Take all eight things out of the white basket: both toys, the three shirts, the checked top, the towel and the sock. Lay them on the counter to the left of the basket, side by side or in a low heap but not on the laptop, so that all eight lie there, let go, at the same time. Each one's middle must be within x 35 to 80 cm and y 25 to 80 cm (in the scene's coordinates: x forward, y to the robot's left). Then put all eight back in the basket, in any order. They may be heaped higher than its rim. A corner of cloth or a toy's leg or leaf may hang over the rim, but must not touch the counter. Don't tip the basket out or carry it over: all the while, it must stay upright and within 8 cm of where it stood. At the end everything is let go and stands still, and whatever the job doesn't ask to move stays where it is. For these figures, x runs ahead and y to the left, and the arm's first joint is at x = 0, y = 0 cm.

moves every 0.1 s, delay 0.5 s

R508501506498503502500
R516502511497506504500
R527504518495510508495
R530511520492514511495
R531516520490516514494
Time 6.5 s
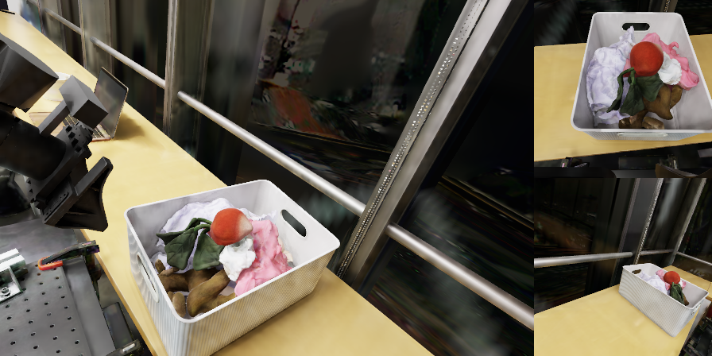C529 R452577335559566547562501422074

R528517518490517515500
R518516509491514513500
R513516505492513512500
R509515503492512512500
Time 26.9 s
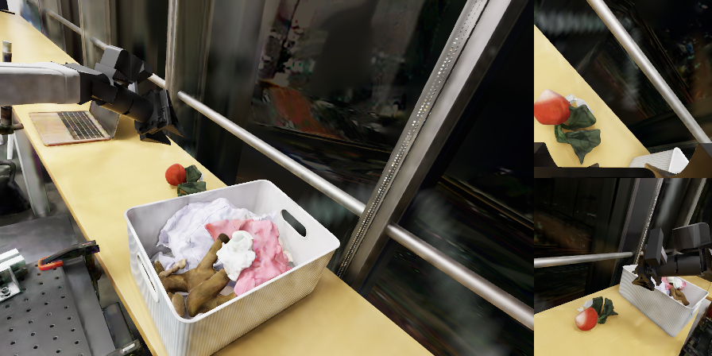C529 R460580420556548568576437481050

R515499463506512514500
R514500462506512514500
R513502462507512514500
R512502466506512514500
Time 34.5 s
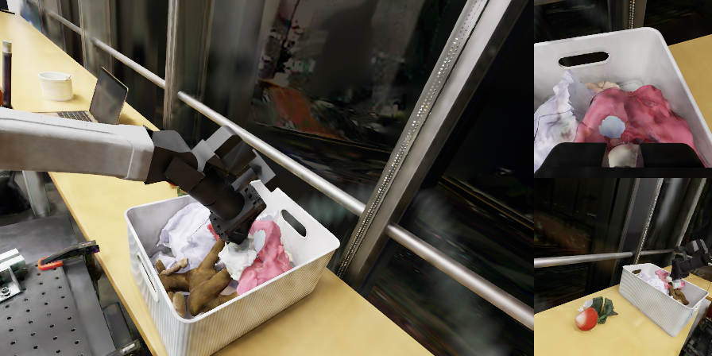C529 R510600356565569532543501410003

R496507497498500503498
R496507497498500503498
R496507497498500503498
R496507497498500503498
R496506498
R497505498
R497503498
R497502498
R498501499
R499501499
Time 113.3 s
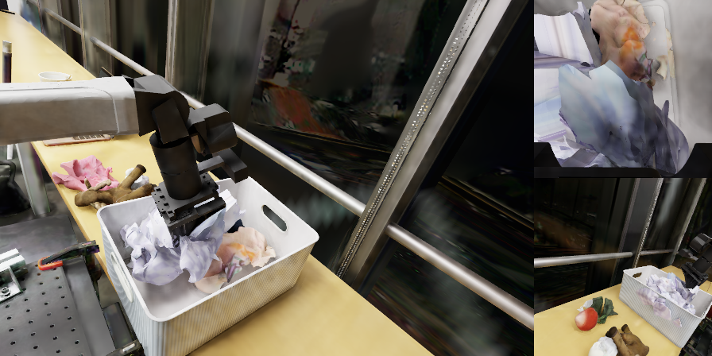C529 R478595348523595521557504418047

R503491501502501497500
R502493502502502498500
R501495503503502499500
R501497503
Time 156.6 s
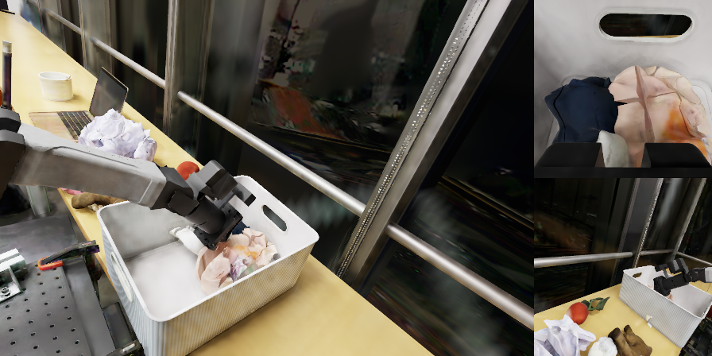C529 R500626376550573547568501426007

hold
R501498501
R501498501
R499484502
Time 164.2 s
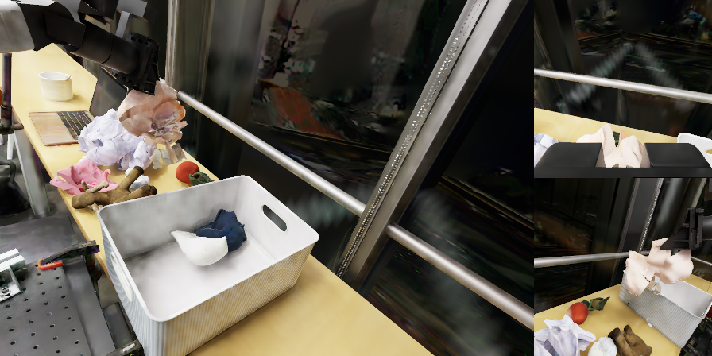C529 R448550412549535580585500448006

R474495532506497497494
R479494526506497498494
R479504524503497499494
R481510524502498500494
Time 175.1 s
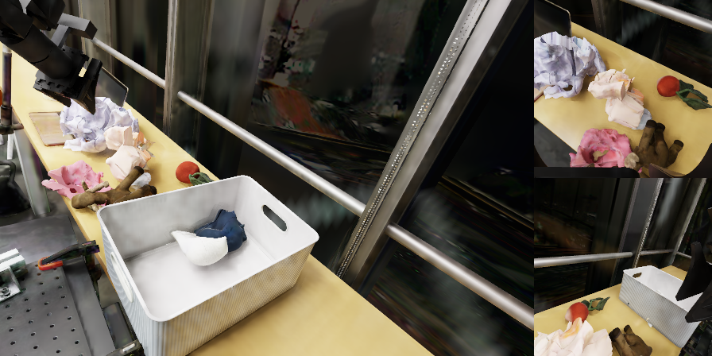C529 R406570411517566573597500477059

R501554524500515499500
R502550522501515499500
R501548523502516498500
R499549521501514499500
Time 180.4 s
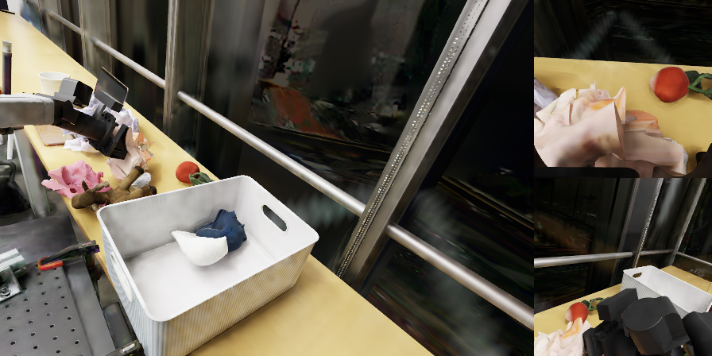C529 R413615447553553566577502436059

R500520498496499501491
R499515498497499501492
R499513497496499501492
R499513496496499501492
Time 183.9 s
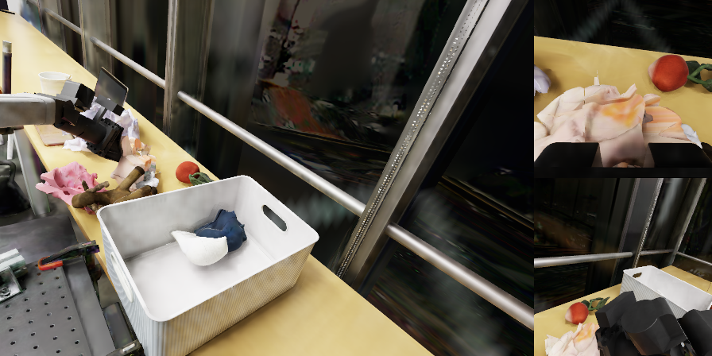C529 R412618441551561561579495439009

R500422517521500497492
R500423518521500497492
R501429517520500497492
R501423512519500497492
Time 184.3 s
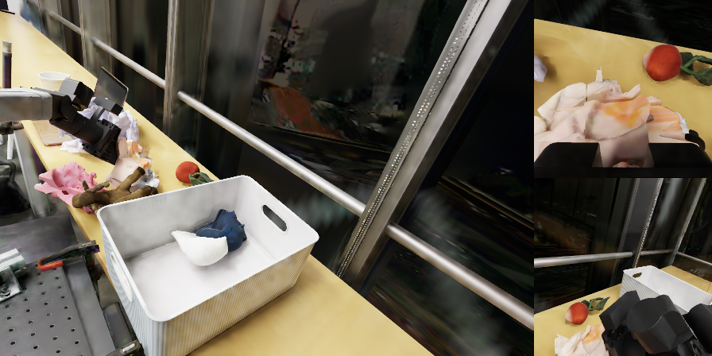C529 R412618437550565557580490441009

R501421506517500497492
R500424500514499497492
R500432496511499498492
R499440493509499498492
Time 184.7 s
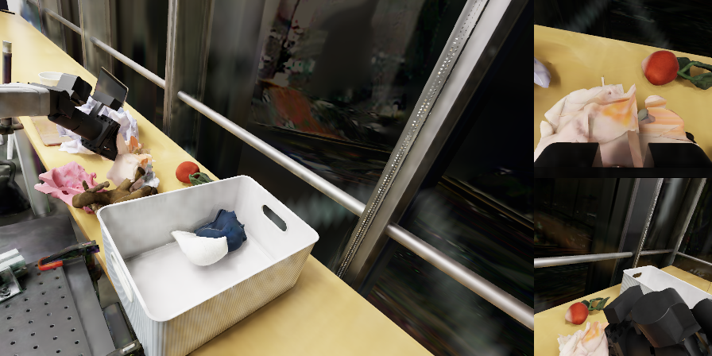C529 R412612437550563560580492441009

R499458496506499499492
R499472499505499499492
R499483503504500499492
R499488504504500500492
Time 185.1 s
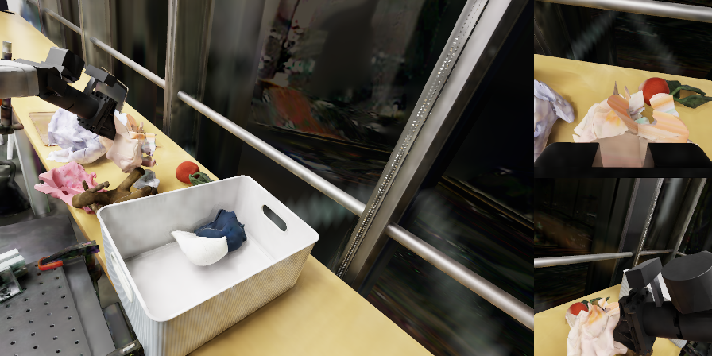C529 R412595437550556566581496441009

R499488504504500500492
R499487506505500500492
R499487506505500500492
R499490505505500500492
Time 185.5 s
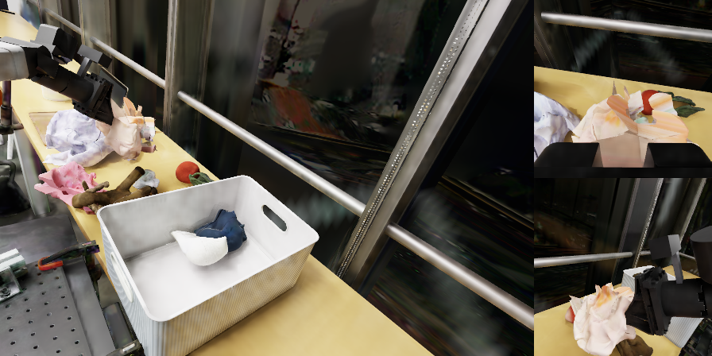C529 R412585434551553568581497442009

R499494504503500500492
R499497503
R499497502
R499497502
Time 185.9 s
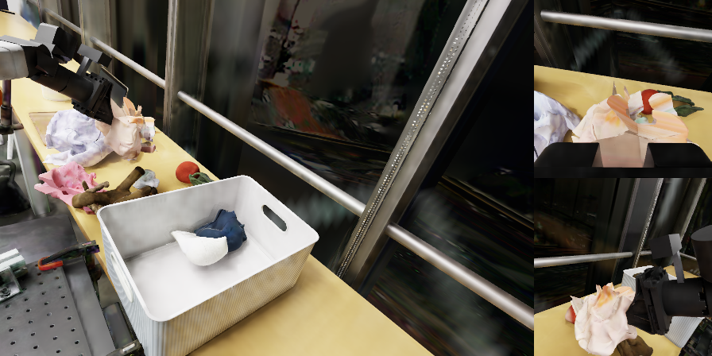C529 R412584434551553568581497442009

R499498502
R499498502
hold
hold
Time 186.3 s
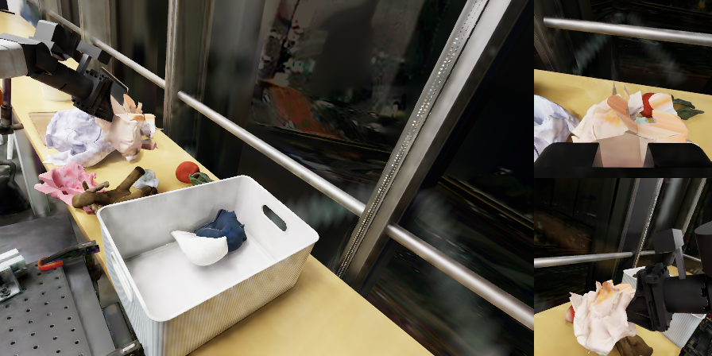C529 R412583435551552569581498442009

hold
hold
hold
hold
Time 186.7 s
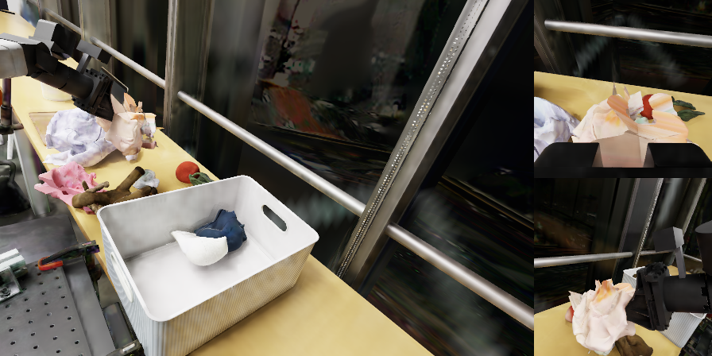C529 R412583435551551570581499442009

R501503499
R500503499
R500503499
R498495491499497501492
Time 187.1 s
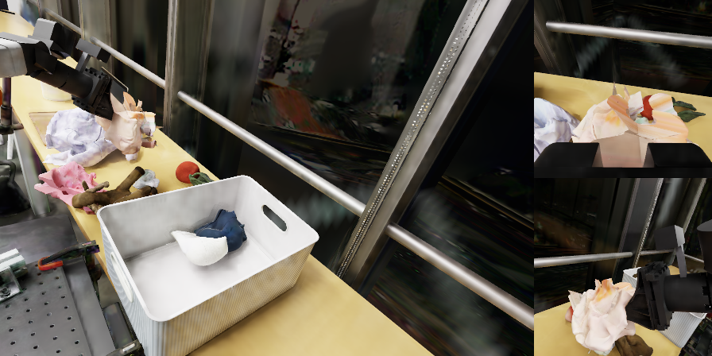C529 R412582436550551570581499442009

R496487483498493501492
R494475471497488502492
R493462464497485502492
R492456459496482502492
R494458455494481502492
R494468453491481502492
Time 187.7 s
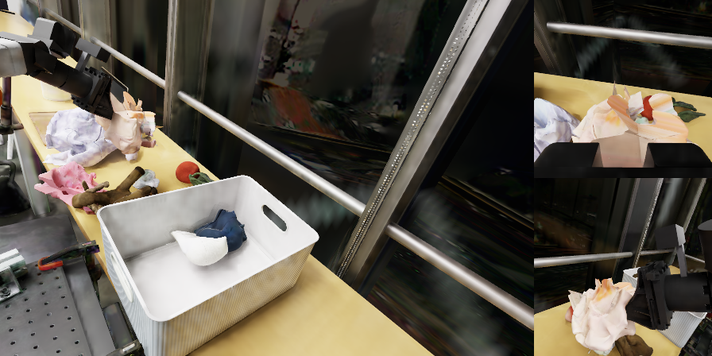C529 R412582435550551570582499443009

R492479452488480502492
R490486456486481501492
R490486459487482501492
R493493469490487501492
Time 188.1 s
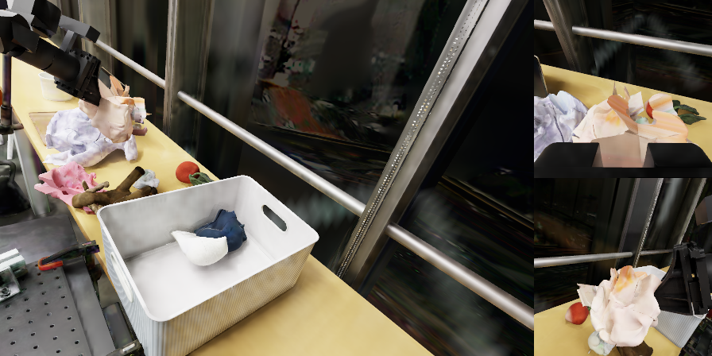C529 R408565425536550578590502457009

R496501478492491501492
R499509485493495501492
R501512490493497501492
R502510493495498500492
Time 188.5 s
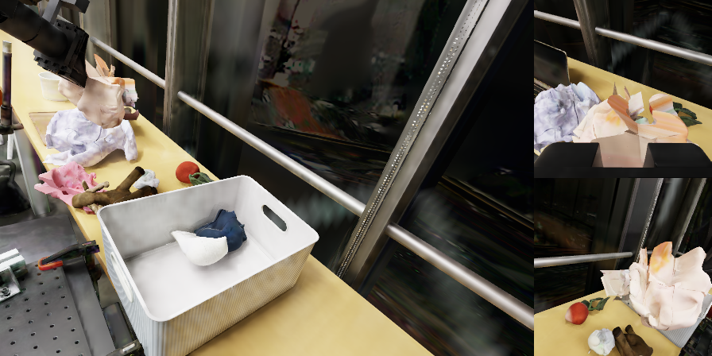C529 R406555415524554580595501470009

R503509494495499500492
R503507495496499500492
R502506497
R501503499
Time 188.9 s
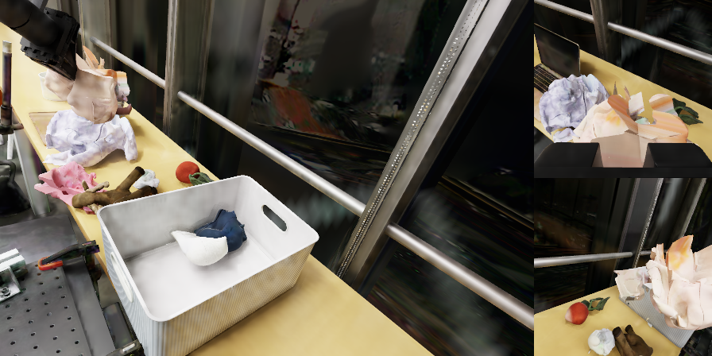C529 R404552410518557580597500477009

hold
R500500502
R500500503
R500501503
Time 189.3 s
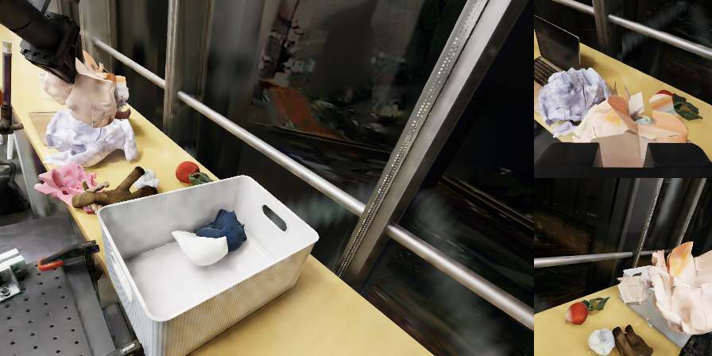C529 R405554408517561578598500479009

R500502503
R500503503
R500503502
R500504502
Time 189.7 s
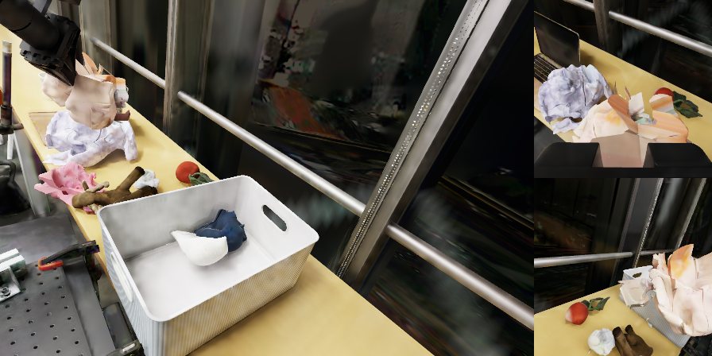C529 R405554407517561577598500479009

R500504502
R500504502
R512505494500503500492
R524505485499506500492
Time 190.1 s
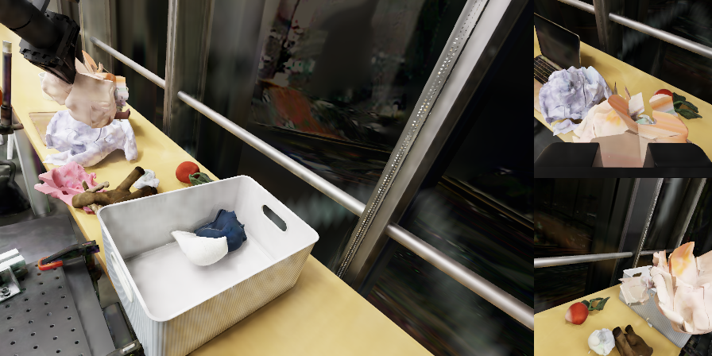C529 R405553407517560578598500479009

R535504476499509500492
R540493469502510500492
R537481468506509499492
R534476469508509498492
R533477472508509497492
R533483472506509498492
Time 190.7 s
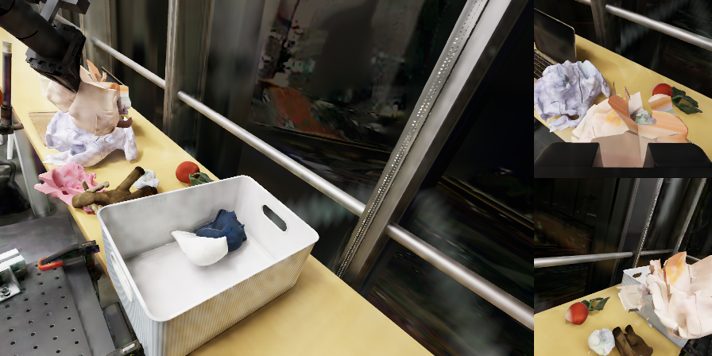C529 R409559406518564574597500477009

R523487480504506498492
R524490479503506499492
R525491477503506499492
R529492472503508499492
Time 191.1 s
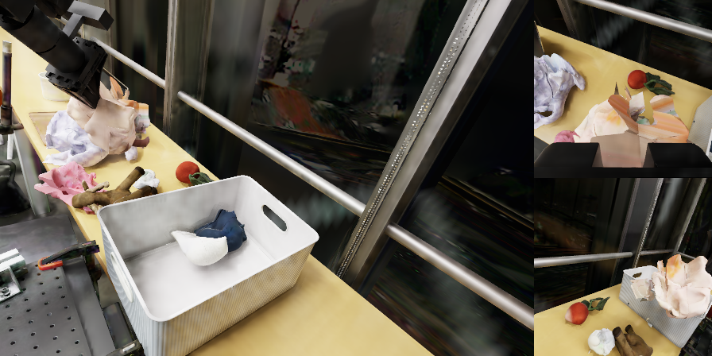C529 R422560397527566570594500465009

R522489476503506498492
R524487476504507497492
R525487476504507497492
R530490471503509498495
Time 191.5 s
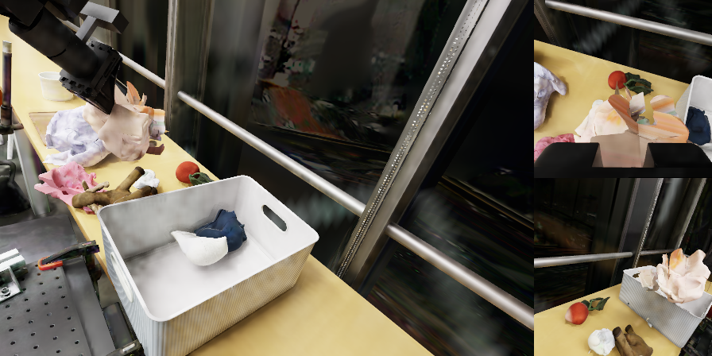C529 R432560391533565568590500456009

R522494475501507499500
R522500474499507500500
R500500500500500500500
R500500500500500500500
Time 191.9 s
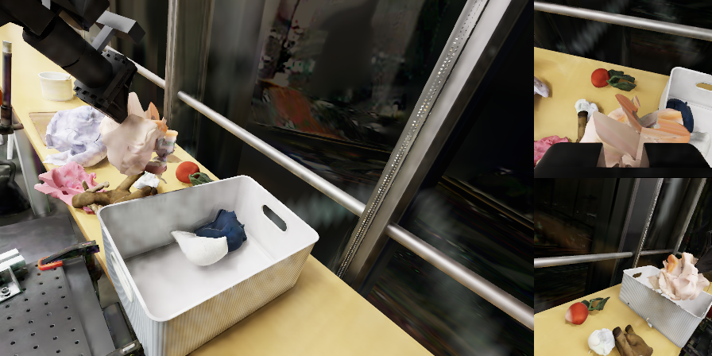C529 R442560385538565565586500449003

hold
hold
R498501499
R498501499
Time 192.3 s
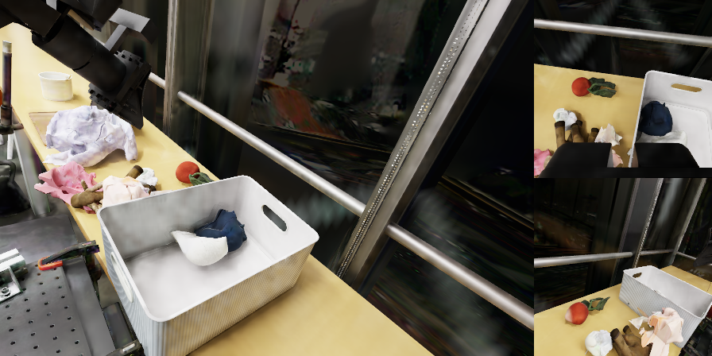C529 R452558378546562563581500441000

R498501499
R499501498
R499501498
R499501498
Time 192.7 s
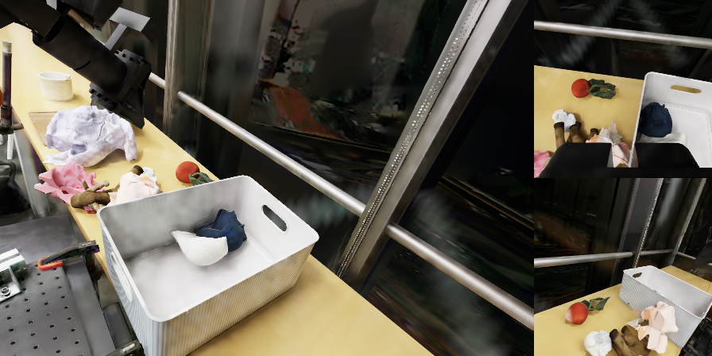C529 R452558379546562564581500441000

R499501499
R499501499
R489505507502498503514
R478511516504495505508
R468515525506493508516
R461515530508491509500
R463507529511492508509
R465503530512493508508
R465500530513494509512
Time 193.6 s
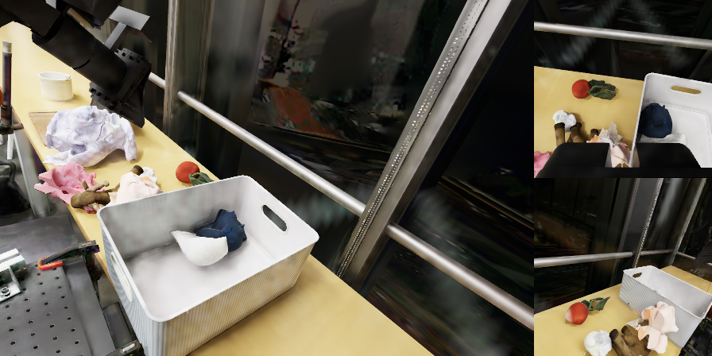C529 R451558380545562565581501442014

R464498531514493509506
R462501532513493510510
R462503531512493511511
R463502531511493512505
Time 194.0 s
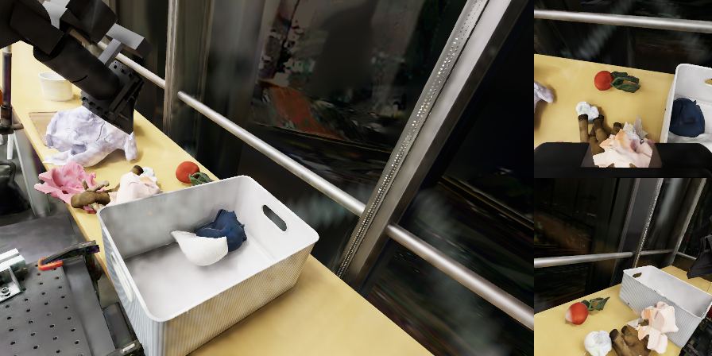C529 R440567388533564570586511450022

R463506533510493512509
R463512534508493513511
R463520534506493514500
R463527533504493515507
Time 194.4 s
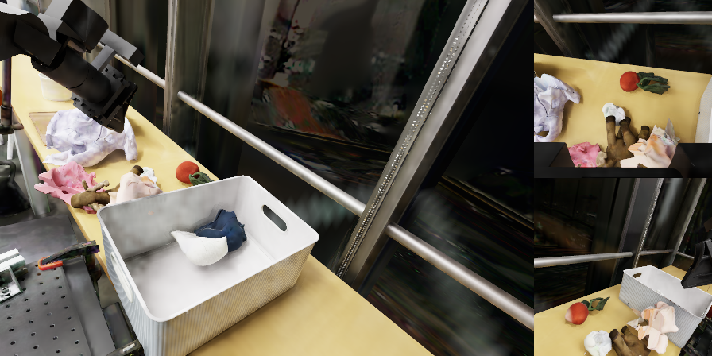C529 R429569397522560577588523458041

R464529532504493515510
R465527532504494514500
R466527532505494514504
R466528532505494514506
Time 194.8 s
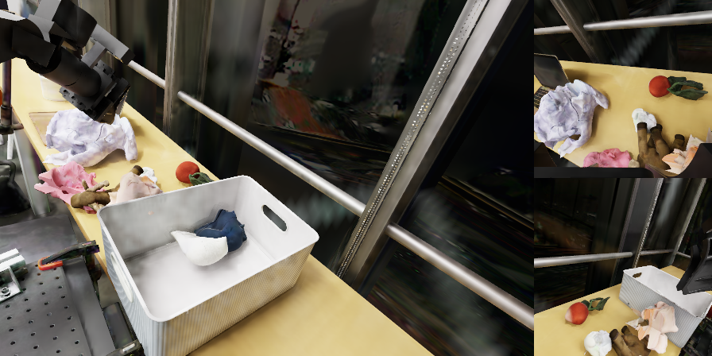C529 R419569406510554584588535467048

R468529530504494513500
R469531529504494513500
R469532529504494513500
R470533527504494512500
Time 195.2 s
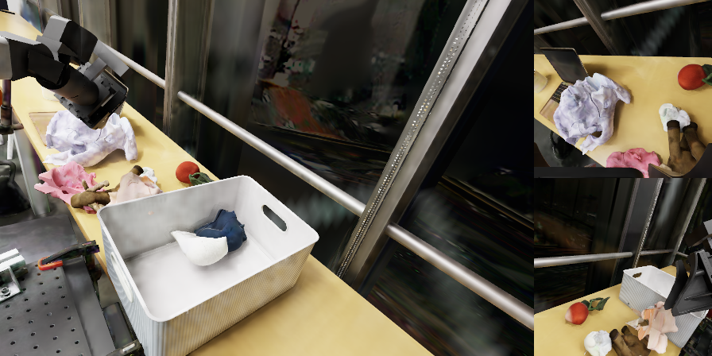C529 R409576415497552585585547474060

R471535527504494512506
R472537526503494512505
R473537524503495512500
R475537523503495511500
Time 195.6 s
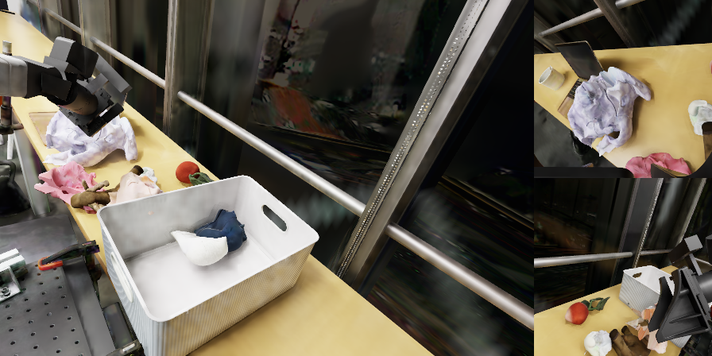C529 R400585424487548587580557481063

R477532521504495510500
R479527518504496509500
R482521515504497508500
R487511511503498505500
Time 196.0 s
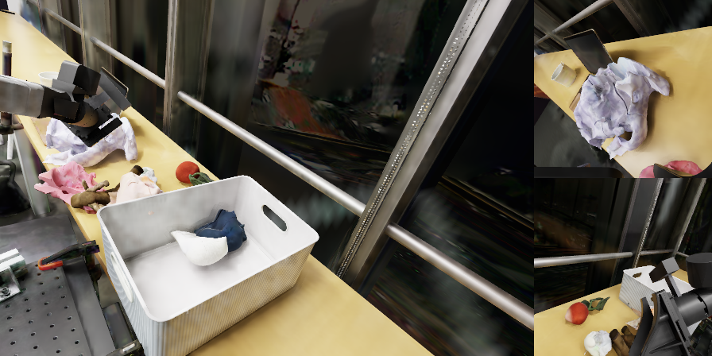C529 R394594431478545587576564486068

R488507510503498505500
R489507509503498504500
R489507510503498504500
R489509509502498504500
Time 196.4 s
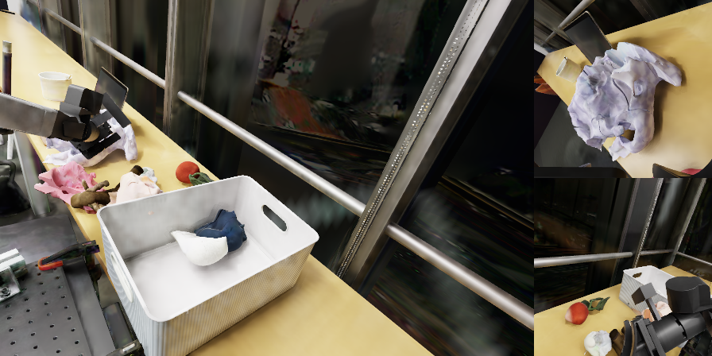C529 R388605437471542586570570489067

R489509508502498504500
R490508508502498504500
R490507507502498503500
R491507507502498503500
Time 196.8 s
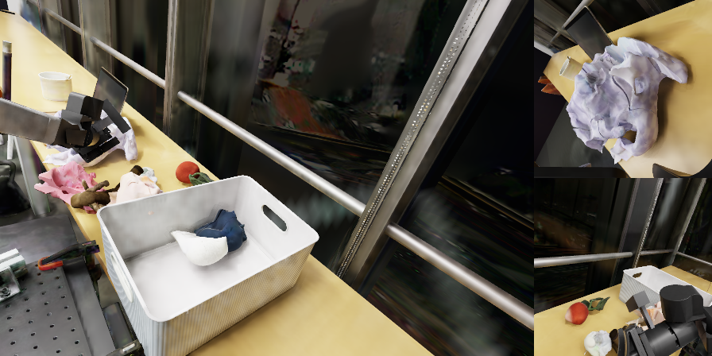C529 R386608439469540586568573491067

R492505505502498503500
R492503504502498502500
R493501503
R494501503
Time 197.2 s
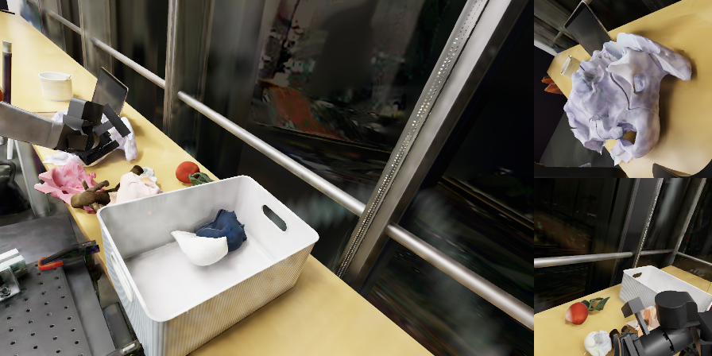C529 R385611441467539586567574492067

R494501503
R494502503
R494502502
R496503501
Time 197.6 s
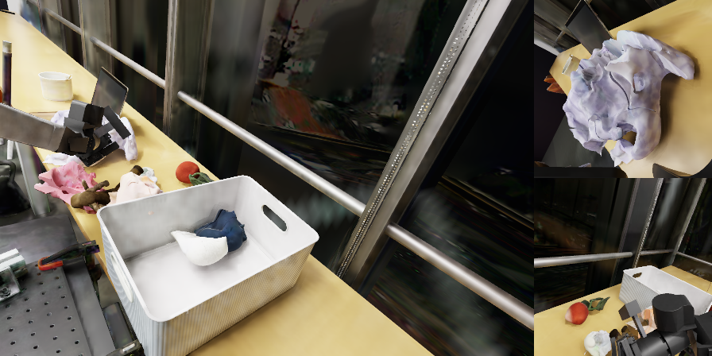C529 R384612441466538586566575493067

R498502500
R501501500
hold
hold
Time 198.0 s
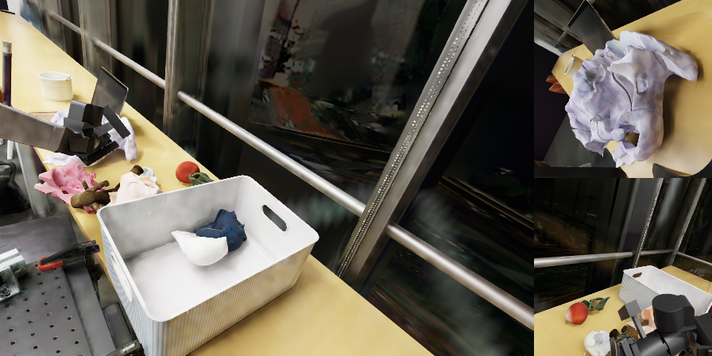C529 R383612442465536586565575495067

hold
hold
hold
hold
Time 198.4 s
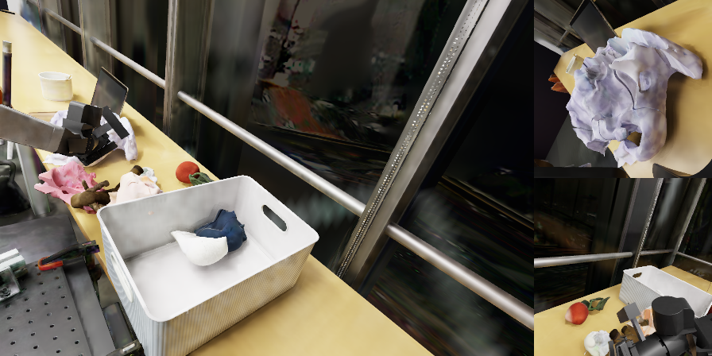C529 R382612442464536586565576495067

R498512507499501501500
R495523515498501502500
R492529522498501503500
R489529523498501502500
R488521520
R491508514
R493502513
R496502513500503500500
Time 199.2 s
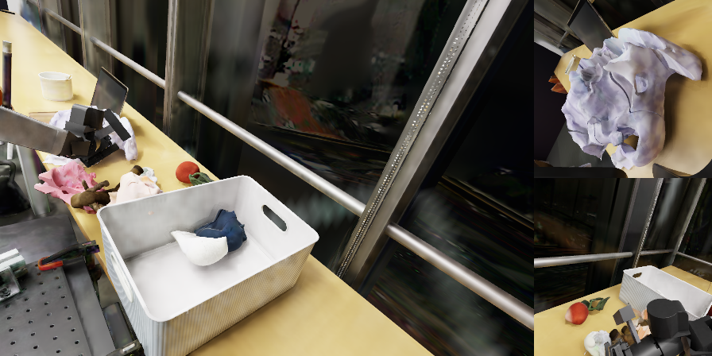C529 R382616445464536586564577495067

R496505513
R496509510498502500500
R495511508497502500500
R496510507497502500500
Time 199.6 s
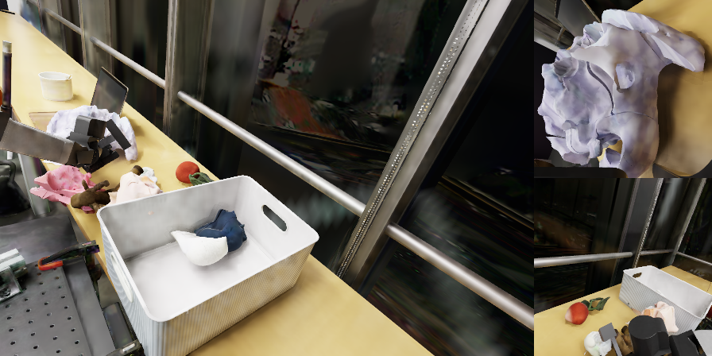C529 R379624451462536585563578495067

R495511506496502500500
R495512506495502500500
R495512504495502500500
R496512501495502500500
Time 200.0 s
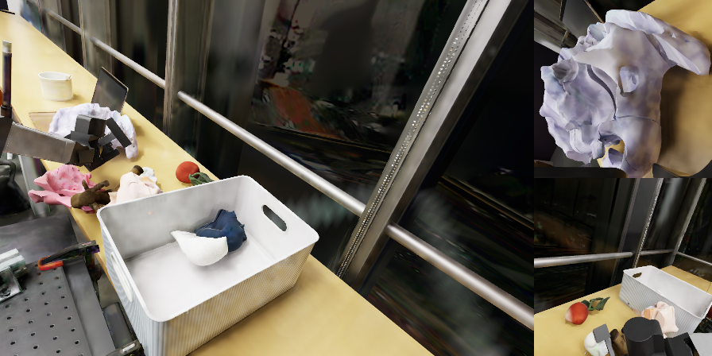C529 R378624455462533586562578497067

R497512498495502500500
R497512498495502500460
R497512498495502500460
R498512498495502500460
